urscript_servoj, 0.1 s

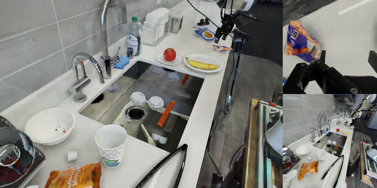R joints -52 40 -11 -92 14 139 -49, 355 -636 269, 8 -10 -99, 39 92 -6, 76. Camera 272 604 695, 35 -71 -61, -88 -48 6
servoj([-0.9003, 0.7035, -0.1976, -1.5999, 0.2530, 2.4186, -0.8506])
rq_move(35)

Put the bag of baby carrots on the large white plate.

servoj([-0.9403, 0.8184, -0.2041, -1.4070, 0.2914, 2.3414, -0.7666])
rq_move(18)
